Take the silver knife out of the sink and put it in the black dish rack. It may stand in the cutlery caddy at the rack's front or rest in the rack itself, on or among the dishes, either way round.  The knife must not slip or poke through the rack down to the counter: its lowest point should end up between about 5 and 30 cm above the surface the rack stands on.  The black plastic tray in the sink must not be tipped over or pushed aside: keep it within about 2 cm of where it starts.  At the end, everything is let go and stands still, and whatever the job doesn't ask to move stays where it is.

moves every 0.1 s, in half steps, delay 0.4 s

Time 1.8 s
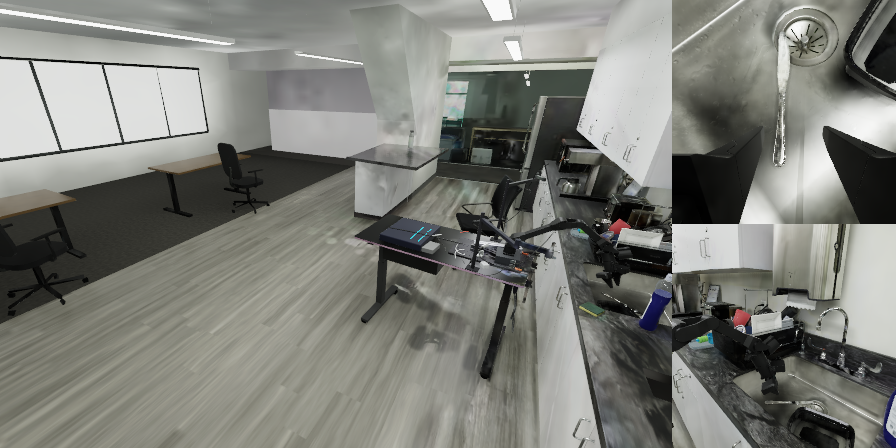C523 R909769633517589457406501465047

hold
hold
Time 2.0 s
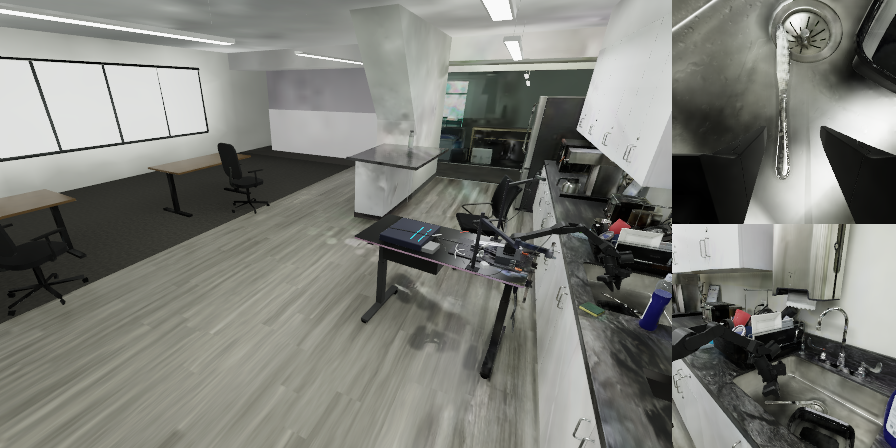C523 R910772632514588455406498467044

hold
hold
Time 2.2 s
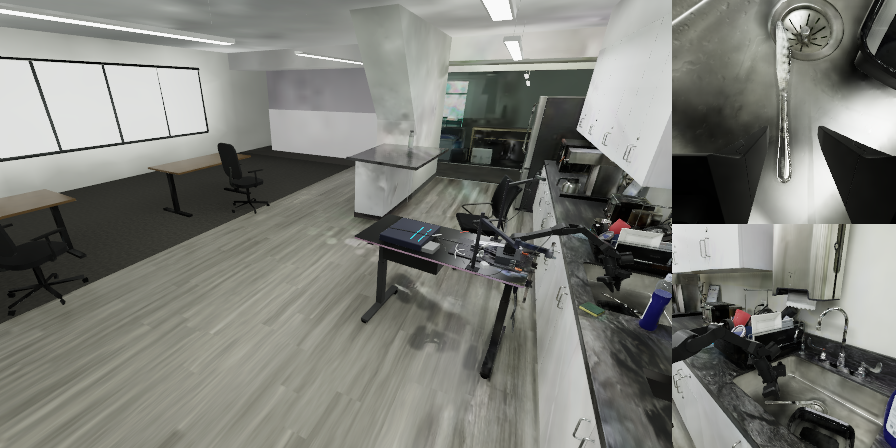C523 R911773632514588455406498467044

hold
R504512501500498500496
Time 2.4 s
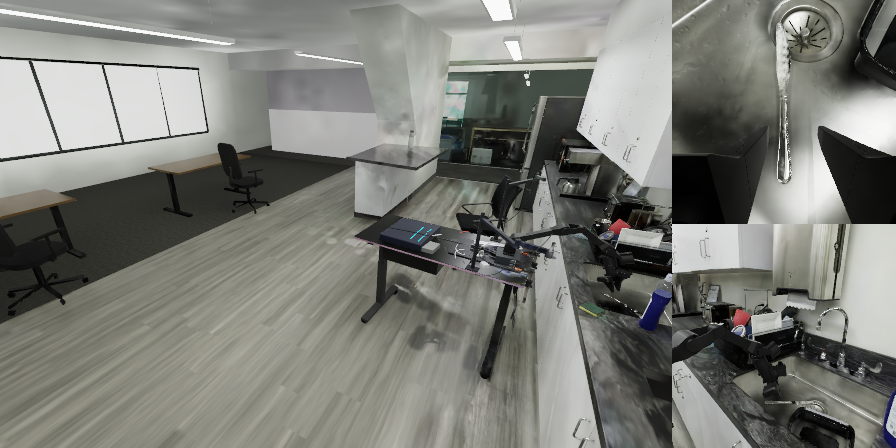C523 R911773632514588455406498467044

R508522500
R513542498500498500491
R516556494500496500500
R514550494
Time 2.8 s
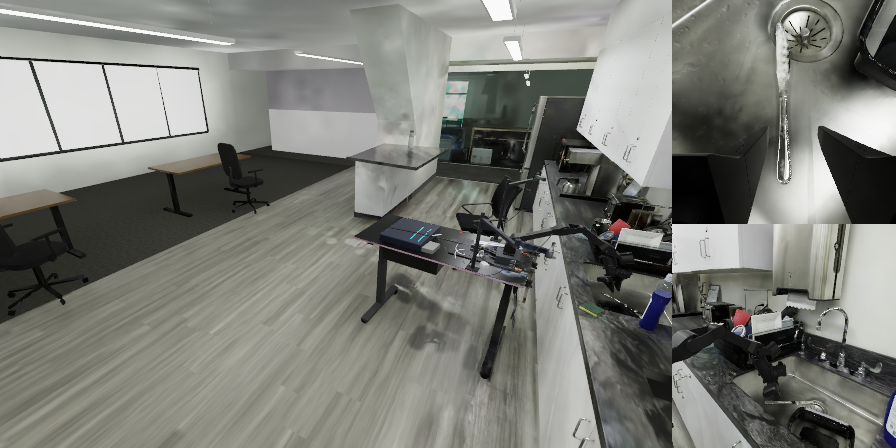C523 R911773632514588455406498467044

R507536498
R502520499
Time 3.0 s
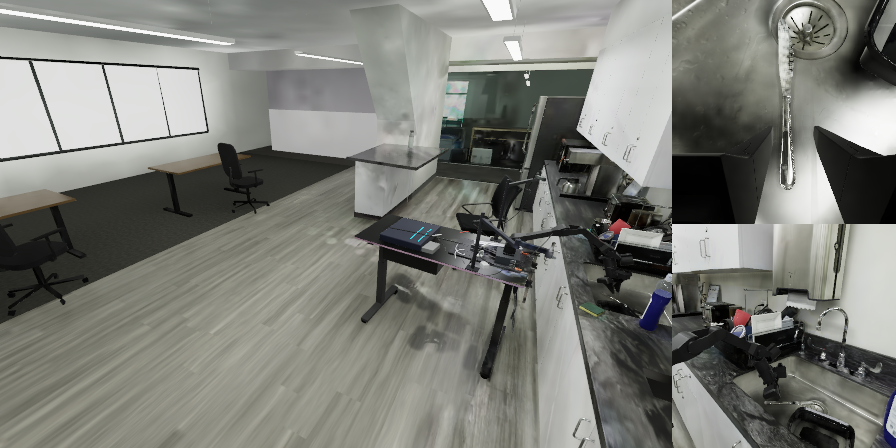C523 R912777632514588455406498467038

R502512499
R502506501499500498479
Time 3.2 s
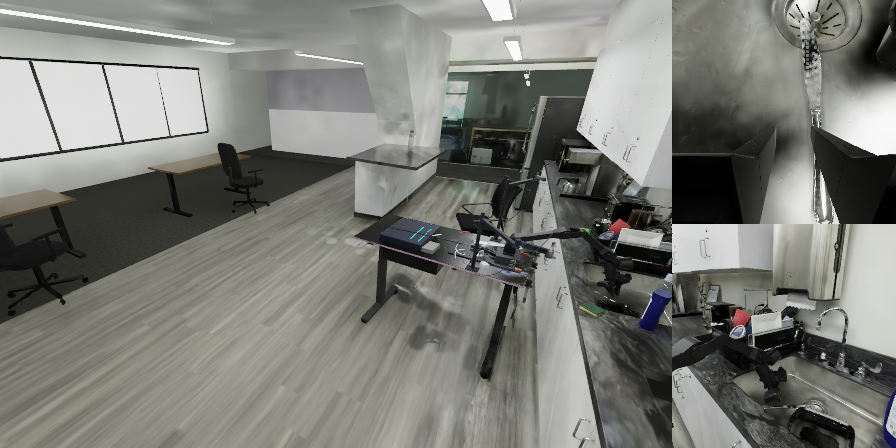C523 R913784631514588456406498465033

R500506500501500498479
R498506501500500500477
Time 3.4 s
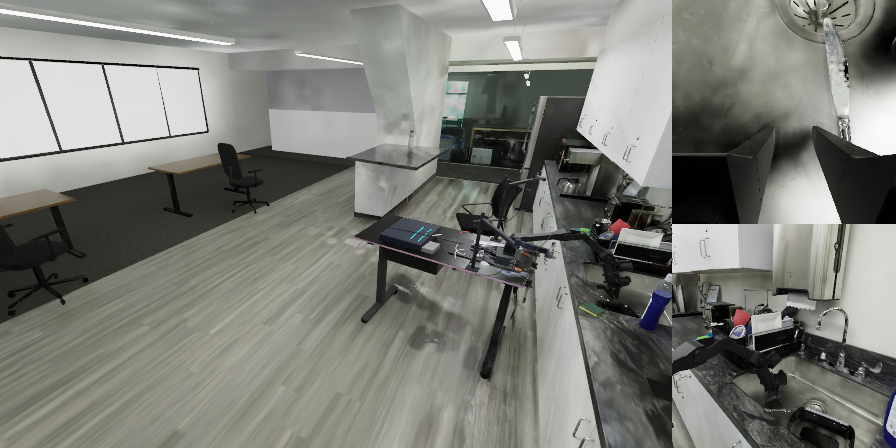C523 R913785631514588455406498465033

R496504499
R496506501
